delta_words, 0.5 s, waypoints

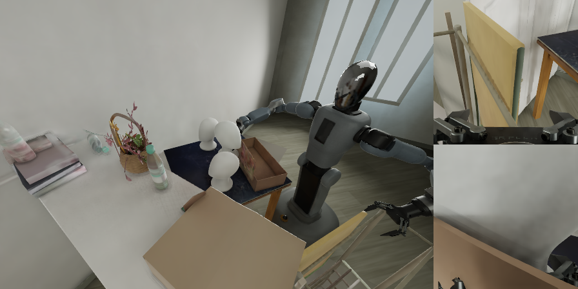R 79 823 1062, -50 36 -79, -84 1 54, 92. L 659 718 405, -83 56 -4, -5 0 100, 103. Camera 1010, 0 59 80, 100 0 0

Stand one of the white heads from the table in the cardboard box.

R right 183 up 21 near 92 ccw 30 close 41
